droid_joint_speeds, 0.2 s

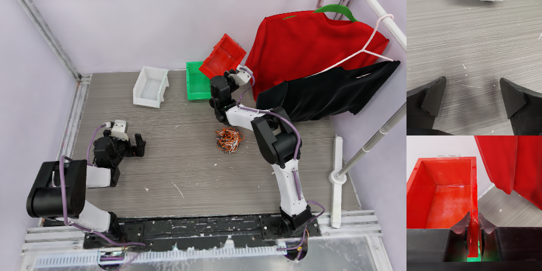R joints 27 128 85 37 55 36, 579 -144 148, 88 -46 -7, -43 -74 -51, 10. L joints 0 92 18 50 13 3, 359 267 28, 89 -23 -40, -23 -97 6, 89. Camera -108 -10 902, 48 -1 -88, -5 -100 -1

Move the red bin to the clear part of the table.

[0.21, -0.51, -0.68, 0.26, -0.51, -0.54, 1.00, 0.00, 0.00, 0.00, 0.00, 0.00, 0.00, 0.00]
